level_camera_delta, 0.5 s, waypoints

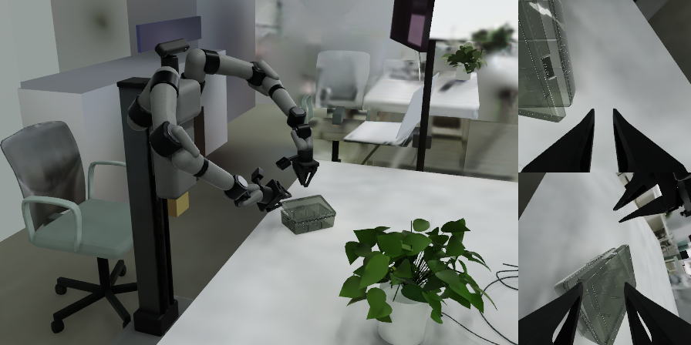R 87 729 1723, 68 42 60, 63 -75 -20, 47. L 166 717 1848, 1 100 0, -42 0 91, 21. Camera 829, 0 34 94, 100 0 0

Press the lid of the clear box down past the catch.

R432470464499501501501 L484484418500502502501
